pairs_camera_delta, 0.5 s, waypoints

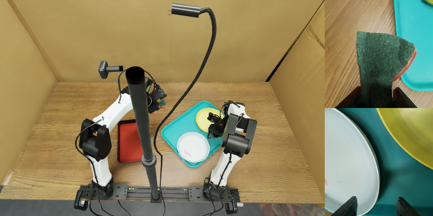R 275 164 1011, -36 63 69, 87 -4 49, 34. L -33 -8 976, 44 22 87, 58 67 -46, 30. Camera 994, -2 -57 -82

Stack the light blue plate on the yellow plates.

R: position x=-14 y=+29 z=+20 rotation rx=-1.0 ry=-0.5 rz=+0.0 grip=-1 | L: position x=+0 y=+0 z=+0 grip=-30
